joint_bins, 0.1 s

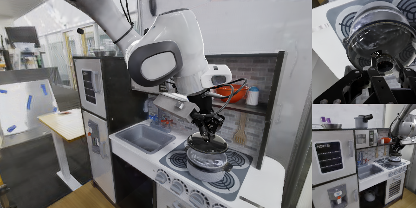R joints -19 27 -9 -114 17 163 -19, 622 -335 135, 37 -15 -92, 38 92 0, 30. Camera 193 -469 360, 76 59 -29, 61 -79 -1

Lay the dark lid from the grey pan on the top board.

132 117 124 121 123 124 133 0
